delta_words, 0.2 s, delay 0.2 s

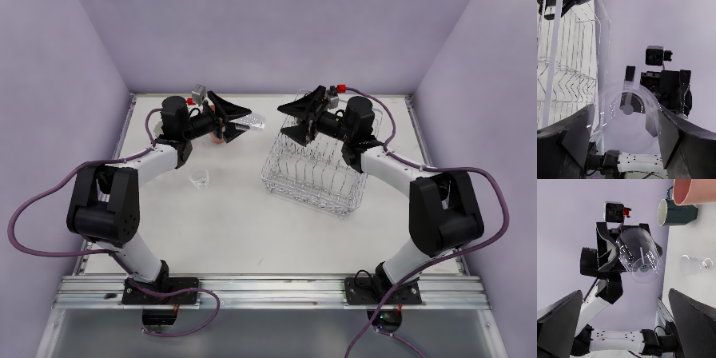R 47 577 507, -86 6 51, 10 99 4, 87. L -65 609 534, 82 12 56, 13 -99 1, 62. Camera 855, 0 87 49, 100 0 0

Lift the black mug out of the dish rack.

R right 27 down 32 away 37 tipaway 2 cw 4 tipright 21 open 1 L left 39 down 12 near 27 tipaway 11 cw 6 tipleft 20 close 41
